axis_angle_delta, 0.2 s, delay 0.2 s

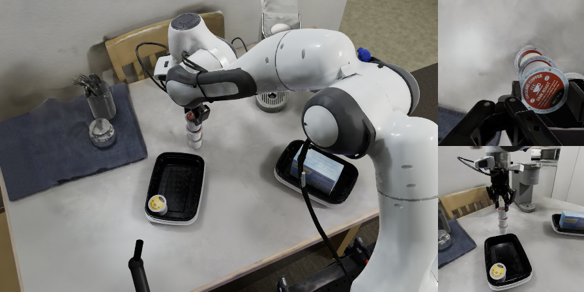R 687 128 146, 0 0 -100, -98 -18 0, 50. Camera -49 413 1159, 50 -25 -83, -45 -89 0

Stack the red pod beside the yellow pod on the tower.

position: 0.0 -0.1 0.1; rotation: -0.39 0.03 -0.92 0.4; gripper: 1.0
